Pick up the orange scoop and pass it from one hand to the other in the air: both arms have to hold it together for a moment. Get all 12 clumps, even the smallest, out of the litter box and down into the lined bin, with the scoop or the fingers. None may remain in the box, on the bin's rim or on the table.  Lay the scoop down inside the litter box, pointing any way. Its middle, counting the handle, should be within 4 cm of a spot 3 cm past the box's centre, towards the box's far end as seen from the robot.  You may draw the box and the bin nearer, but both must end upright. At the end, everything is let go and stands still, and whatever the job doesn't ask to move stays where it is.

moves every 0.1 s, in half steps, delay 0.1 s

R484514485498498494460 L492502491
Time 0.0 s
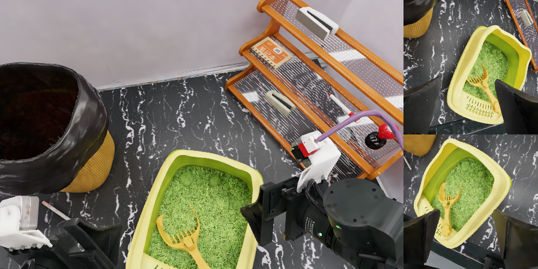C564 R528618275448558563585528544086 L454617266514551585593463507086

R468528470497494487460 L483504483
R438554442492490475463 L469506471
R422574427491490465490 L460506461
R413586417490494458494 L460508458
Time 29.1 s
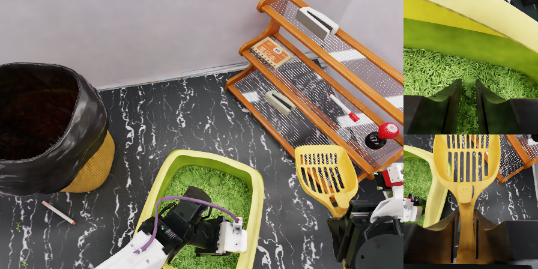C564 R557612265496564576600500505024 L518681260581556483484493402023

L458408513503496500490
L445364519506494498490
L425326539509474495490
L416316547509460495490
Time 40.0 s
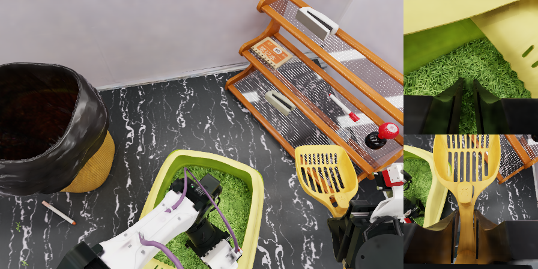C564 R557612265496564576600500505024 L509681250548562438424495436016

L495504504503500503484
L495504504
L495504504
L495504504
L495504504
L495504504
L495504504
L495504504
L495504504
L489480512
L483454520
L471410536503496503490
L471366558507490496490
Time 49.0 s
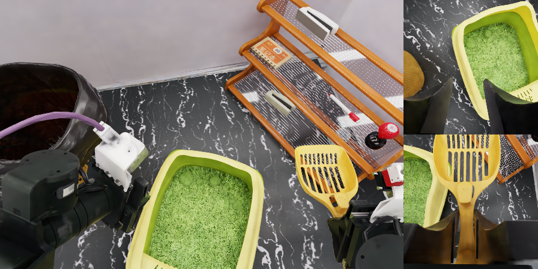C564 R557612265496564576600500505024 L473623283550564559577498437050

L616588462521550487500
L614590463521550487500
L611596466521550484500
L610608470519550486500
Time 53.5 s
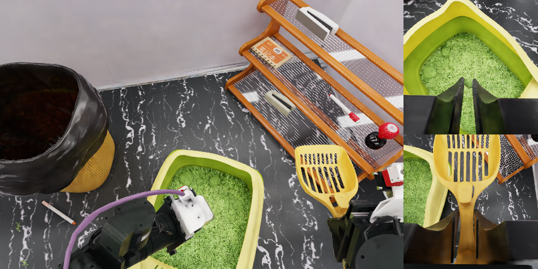C564 R557612265496564576600500505024 L496638276573549547552504415014

L378396543482448510490
L377396545482448510490
L375394543484448509490
L374396544485448508490
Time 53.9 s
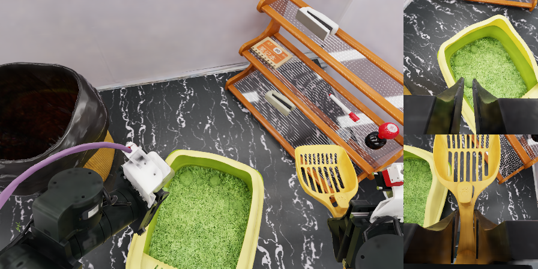C564 R557612265496564576600500505024 L481619284561550561570503428014

L375410549483448507490
L375426552480448507490
L367444558478448506490
L360456562480450504490
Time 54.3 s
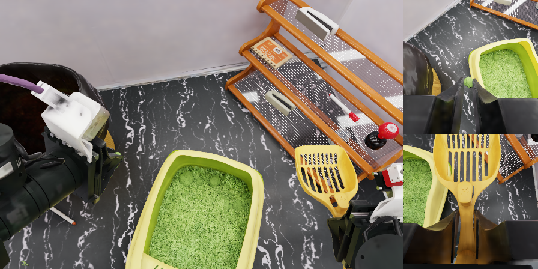C564 R557612265496564576600500505024 L463599295544549575586503448014

L351480570483452505490
L348498575486456502490
L349520580489460502490
L350528584492464499490
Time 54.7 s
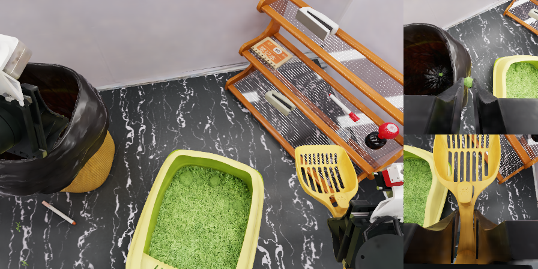C564 R557612265496564576600500505024 L439591308524551582596502471014

L356528587496466501490
L360522589500470500490
L383534579497474500490
L402548567494478500490
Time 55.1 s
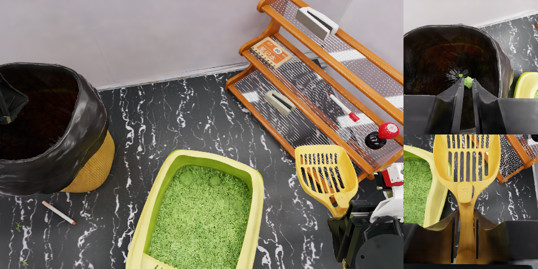C564 R557612265496564576600500505024 L416595321508553585600501490014

L440586547483486499490
L462610536476490500490
L480628526470492502490
L487642519467494502490
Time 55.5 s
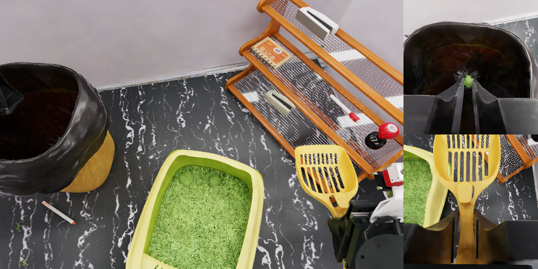C564 R557612265496564576600500505024 L407607328503559580600499497014

L490628516470496502534
L492604515477496504534
L495558515488498505530
L496530511494498505500
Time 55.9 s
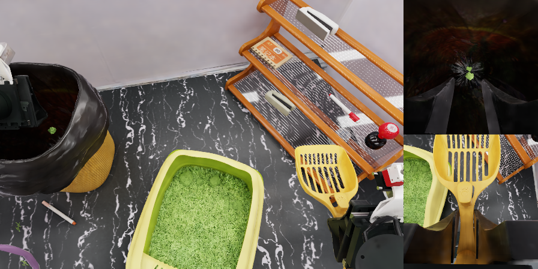C564 R557612265496564576600500505024 L406625328502571570600498499046

L498516513
L498514510
L498514510
L499514511
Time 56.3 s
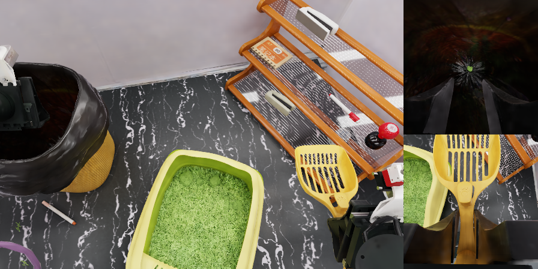C564 R557612265496564576600500505024 L405626328501572570600499500047

L498514510
L498508507
L498496504
L498488501
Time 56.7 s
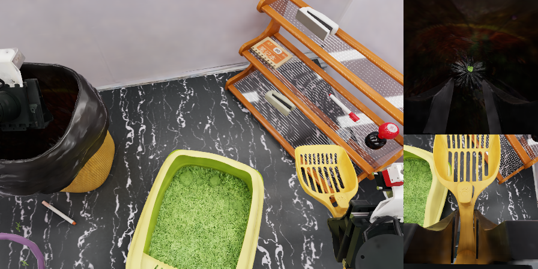C564 R557612265496564576600500505024 L405629329500573568600499500047

L498488501
L500490500
L500492500
L500494500
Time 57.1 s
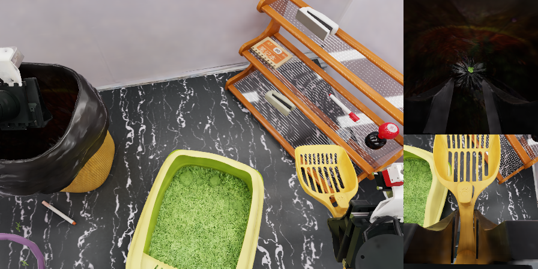C564 R557612265496564576600500505024 L405628330500573569600500500047

L502496499
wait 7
L499474496506502500500
L498448494513502499500
L493400492524502500500
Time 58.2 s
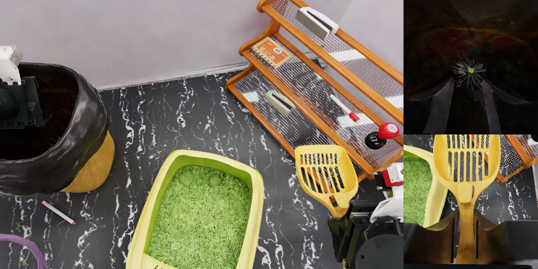C564 R557612265496564576600500505024 L405628330500572569600500500047

L491352489535500501500
L501324477541504501500
L514324461540506500500
L544364438526512496500
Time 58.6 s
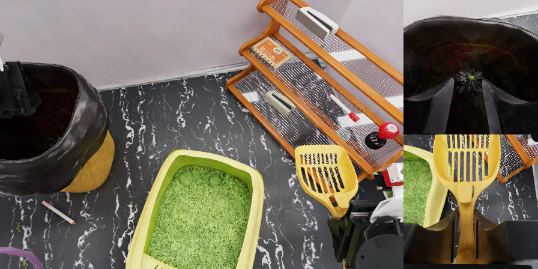C564 R557612265496564576600500505024 L406608331500559581600502498047

L570402425514518495500
L608444408502526496500
L638476397495532497500
L657494391489536496500
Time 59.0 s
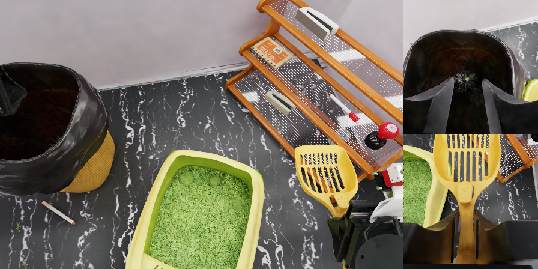C564 R557612265496564576600500505024 L415595322506552585600503491047

L654496391489536499500
L644508394486530499500
L637528395480526502500
L628562398470518505500
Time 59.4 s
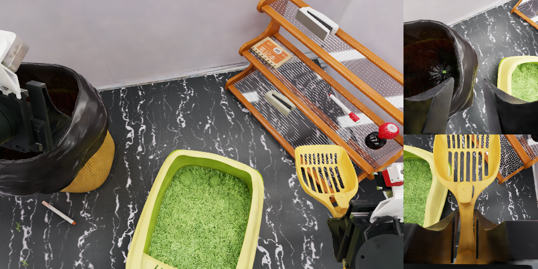C564 R557612265496564576600500505024 L442593306524554580595503470047

L618584404463510509500
L605610410455500513500
L593624418451492517500
L584632420449488518500
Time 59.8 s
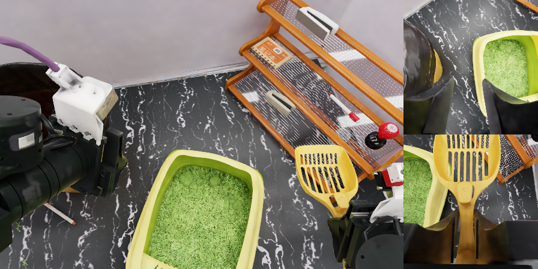C564 R557612265496564576600500505024 L468606290531569565589502455047

L580636424448484519500
L581648429448484522500
L581656429445484525500
L577660427445486525500
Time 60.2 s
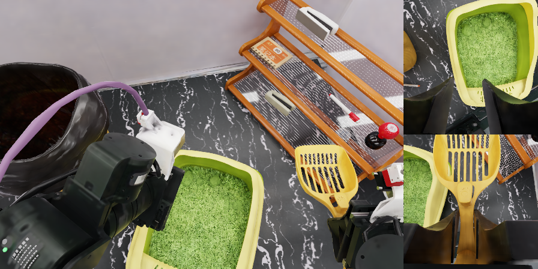C564 R557612265496564576600500505024 L482621279527582551589499454047

L573656425447486525500
L563658423449486527500
L556662421449488527500
L544664426450488525500
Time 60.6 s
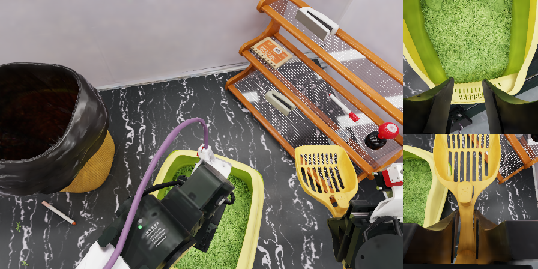C564 R557612265496564576600500505024 L497643269518594530589498454047

L537664433455490521500
L524654455468490515500
L514644474481490509500
L506616489490490504500
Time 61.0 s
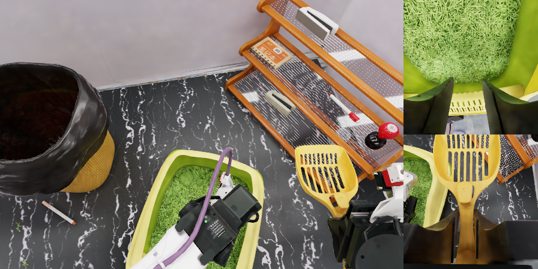C564 R557612265496564576600500505024 L502667259507599512589499455047

L504592499494490500500
L504572502497492500500
L501562502496494501500
L495548497494494505500
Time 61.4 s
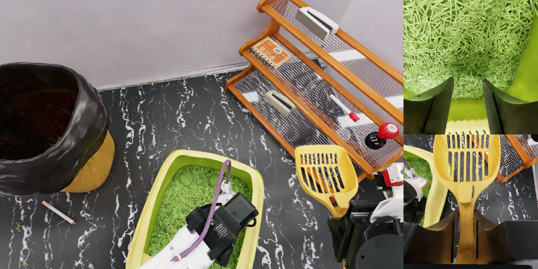C564 R557612265496564576600500505024 L504679259508599511590498456047

L492536494492494507500
L486526491492494507500
L484522488492494507500
L482522486491494508500
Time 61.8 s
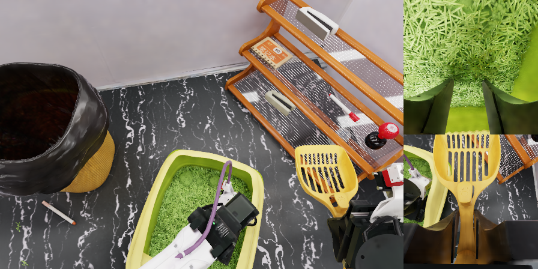C564 R557612265496564576600500505024 L505682261509599512590497456047

L481520485491494508500
L484518488491494508500
L484514488492496507500
L486508491494496505500
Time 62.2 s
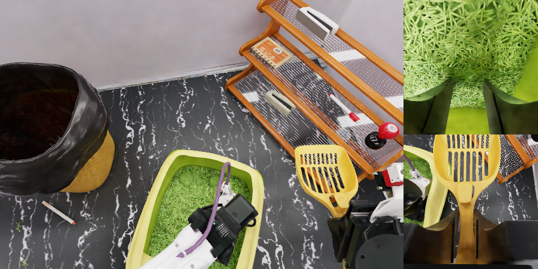C564 R557612265496564576600500505024 L505684260507599511591498458047

L488502492495498504500
L492502494
L492502494
L492502494497500503460
L492500494497500503460
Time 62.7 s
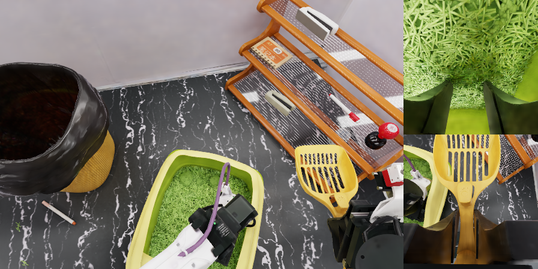C564 R557612265496564576600500505024 L504685259507599510591498458035

L495500494497500503465
L496500498498500501491
L497500500498500501492
L498500501501500502492
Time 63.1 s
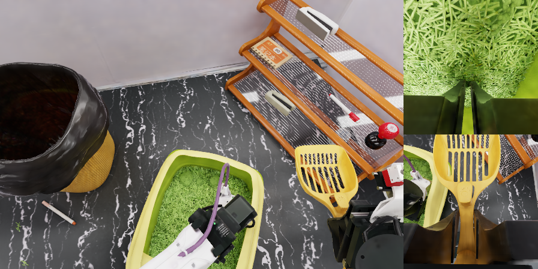C564 R557612265496564576600500505024 L504685259506599509591498458009

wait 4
L499474498
L497448497
L494400500
L499352511508500493492
L487316533521498487492
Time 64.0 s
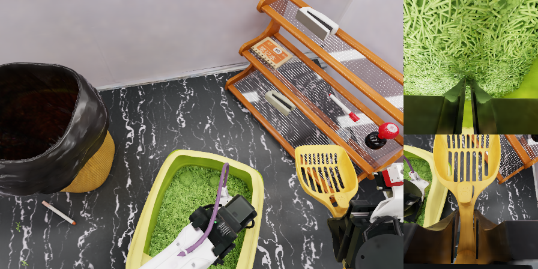C564 R557612265496564576600500505024 L503679257502600506591500458009

L465296545532498482492
L435294560542498481492
L419302574549498480492
L407318579554500482492
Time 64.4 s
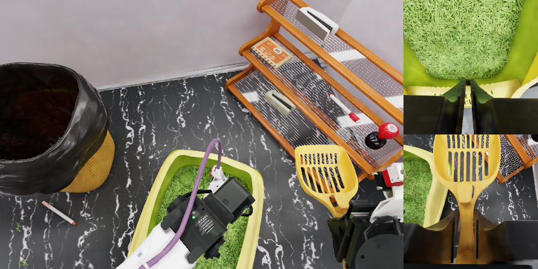C564 R557612265496564576600500505024 L499656263510598517592498461009

L403330583555502484492
L395334584558504484492
L392334587559504482492
L390334587561504484492
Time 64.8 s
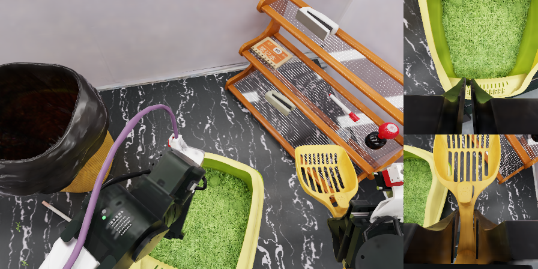C564 R557612265496564576600500505024 L481633276516591539594498465009

L392332587564506481492
L398332587564508481492
L400332586565510480492
L396340594565506483492
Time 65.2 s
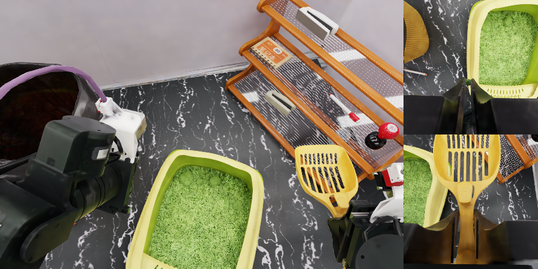C564 R557612265496564576600500505024 L462615288519580557595499470009

L390350597563504484492
L382376602557498489492
L377398608551494495492
L375434618541488498492
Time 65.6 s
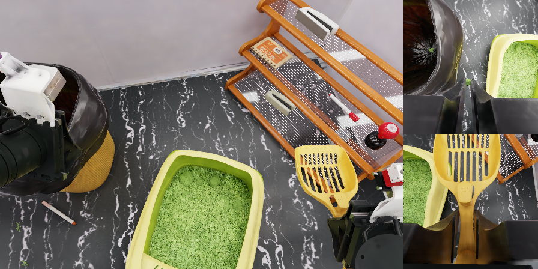C564 R557612265496564576600500505024 L440600300518566573598498478009

L372458624534484502492
L370464622531482502492
L366458618532480503492
L384466605529484506492
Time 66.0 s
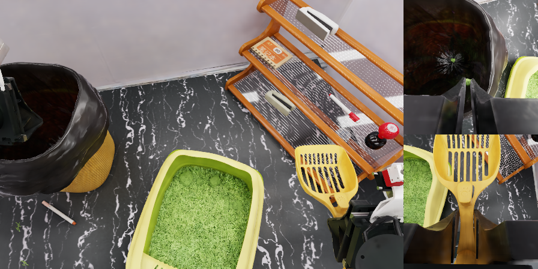C564 R557612265496564576600500505024 L421603314509564576600497491009

L402480589525486507492
L442522567512494508492
L465552554502498509492
L486574542494500508492
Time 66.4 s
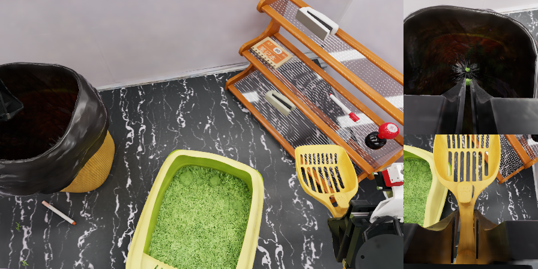C564 R557612265496564576600500505024 L407612325502566575600497500009

L491592538489502509492
L492578534492502509492
L494556532498502510492
L497512532509504511492
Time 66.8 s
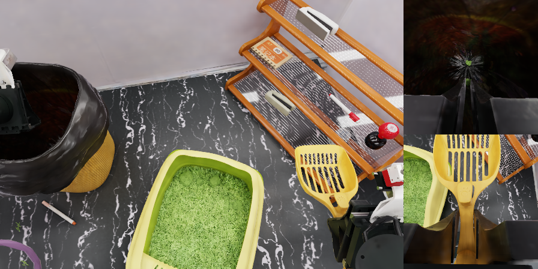C564 R557612265496564576600500505024 L405628325502576565600496502009

L498482534518504511492
L499468533519506510492
L498466531519506510492
L498466528519506510492
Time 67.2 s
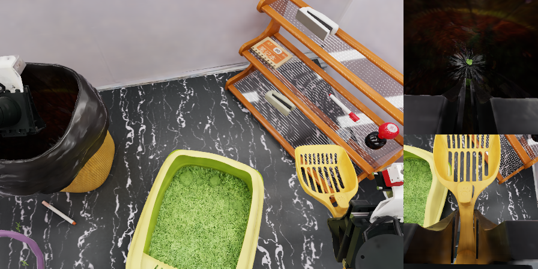C564 R557612265496564576600500505024 L405632326501578563600496503009

L498466528519506510492
L500468527518504508492
L499472520514502507492
L498476513510500505492
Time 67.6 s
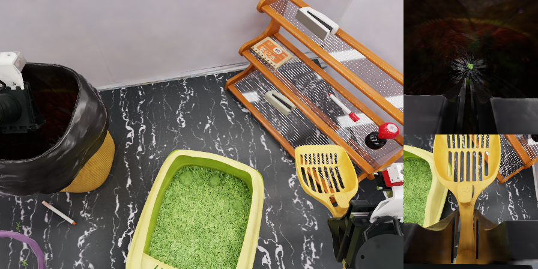C564 R557612265496564576600500505024 L405631328500575566600499501009

L497482505507500502492
L497484500
L499486498
L500488497
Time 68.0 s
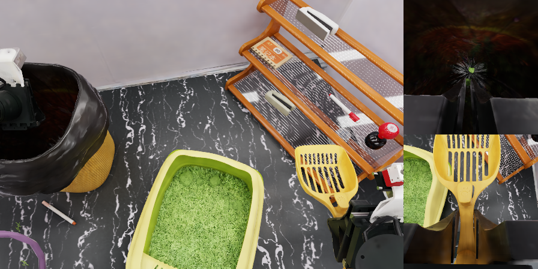C564 R557612265496564576600500505024 L405630330499573568600501500009

L499490496
L499490496
L499490496
L499490496
L502490496
L502492496
L503496497
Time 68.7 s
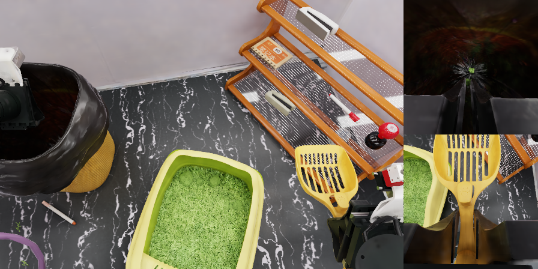C564 R557612265496564576600500505024 L405629330499572569600501500009

hold
L503504500
L500506500
L500506500
L500506500
L503506500497500500522
L502506499497500500522
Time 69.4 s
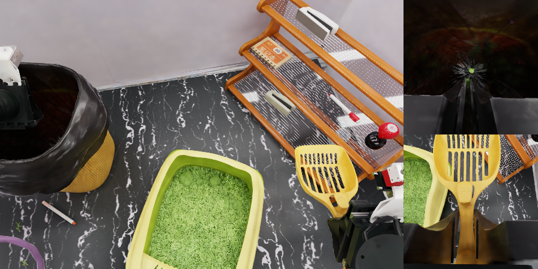C564 R557612265496564576600500505024 L405628330499572570600501500009

L500506500497500500520
L499506498
L500506500
L500508500
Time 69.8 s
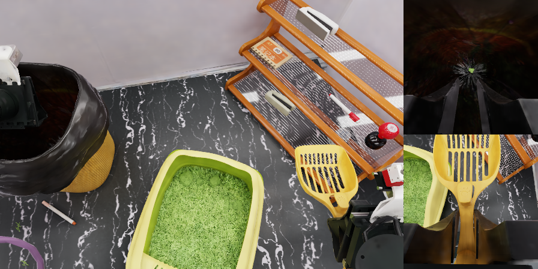C564 R557612265496564576600500505024 L405627330499572570600501500030

L500510500
L498512501
L498512501
L498512501
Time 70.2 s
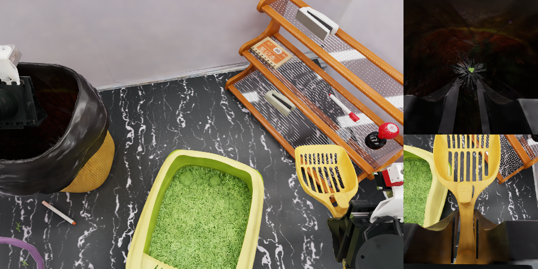C564 R557612265496564576600500505024 L405627329499572570600501500030

L498510501
L500510503
L500510503
L498508501
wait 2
